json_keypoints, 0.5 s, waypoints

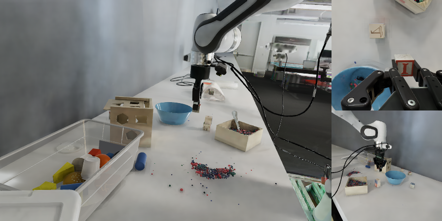R 466 -272 113, -1 -2 -100, -2 100 -2, 30. Camera 365 625 363, 23 -92 -30, -96 -27 9
{"arm": {"points": [466.9, -269.6, 232.7, 466.2, -297.3, 113.3, 465.5, -247.5, 112.1]}}

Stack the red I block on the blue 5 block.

{"arm": {"points": [420.9, -315.5, 235.5, 420.8, -326.3, 115.6, 420.5, -306.3, 115.4]}}
